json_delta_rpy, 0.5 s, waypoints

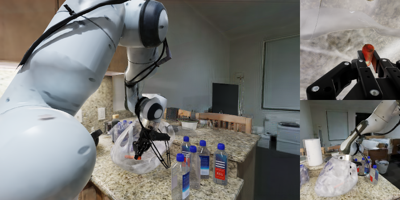R 506 235 81, -21 30 -93, -97 8 25, 18. Camera -67 -265 435, 81 59 -7, 59 -81 -1

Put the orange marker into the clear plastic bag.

{"arm": {"position": {"x": 2.1, "y": 4.0, "z": -26.0}, "rotation": {"roll": -2.6, "pitch": -1.0, "yaw": -0.9}, "grip": 0.00}}
